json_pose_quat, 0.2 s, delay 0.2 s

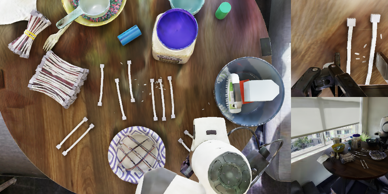R 516 -181 9, 0 0 -100, -74 67 0, 54. Camera 614 -64 852, 5 3 -100, 0 -100 -3
{"arm": {"position": [0.516, -0.181, 0.009], "rotation": [0.001, 0.406, -0.914, 0.001], "gripper": 0.054}}

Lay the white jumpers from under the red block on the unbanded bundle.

{"arm": {"position": [0.516, -0.181, 0.010], "rotation": [0.000, 0.406, -0.914, 0.001], "gripper": 0.029}}
